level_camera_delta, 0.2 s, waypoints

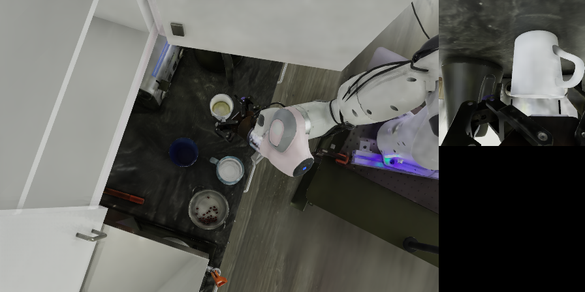R 27 1387 280, -56 57 60, -71 3 -70, 88. Camera 1462, 1 99 12, 100 -1 0

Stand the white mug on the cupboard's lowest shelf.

R492505507499499503500
